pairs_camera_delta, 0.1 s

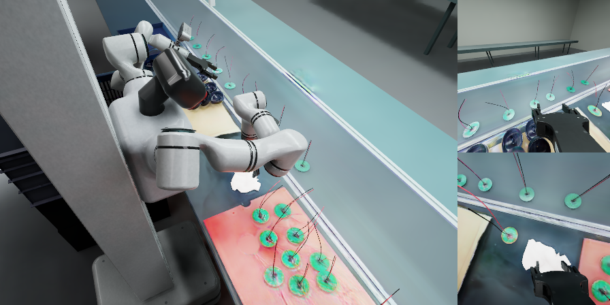R 72 59 1059, 2 62 78, 66 58 -48, 64. L -66 -350 1246, 82 34 45, 6 74 -67, 64. Camera 869, 0 -68 -73

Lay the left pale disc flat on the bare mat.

R: position x=+16 y=+47 z=-40 rotation rx=-2.0 ry=+0.6 rz=+0.8 grip=+1
